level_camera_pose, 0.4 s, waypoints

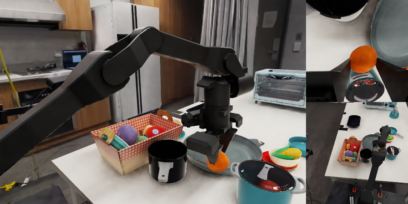R 156 276 447, 7 100 3, 67 -7 74, 45. Camera 367, -1 27 96, 100 3 0
R539569362507600503567493574045

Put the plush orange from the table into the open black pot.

R539560362511599506567488574039
